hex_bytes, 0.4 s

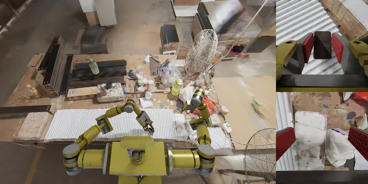R 409 1155 496, -1 100 0, 100 1 2, 83. L 89 1181 347, 48 78 -39, -54 -8 -84, 32. Camera 1368, -2 85 53, 100 2 0

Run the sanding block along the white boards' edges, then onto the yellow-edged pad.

80080080080080080000059C42E5A6A687F54DDBF0
